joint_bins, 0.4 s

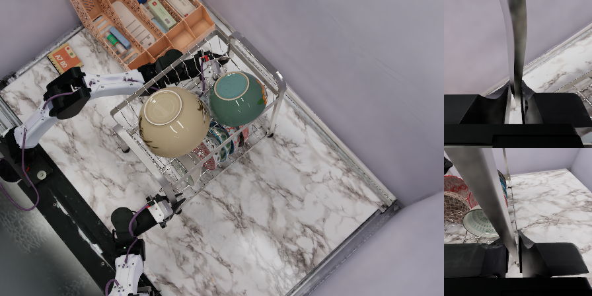R joints 56 73 18 42 63 14, 276 -148 142, 98 -13 -12, -13 -99 -3, 12. L joints -18 138 102 29 2 23, 655 92 143, 92 -36 -13, -38 -84 -39, 17. Camera 222 -401 1592, 16 19 -97, 75 -66 0

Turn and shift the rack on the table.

128 140 135 135 125 125 0 129 149 167 110 136 128 10
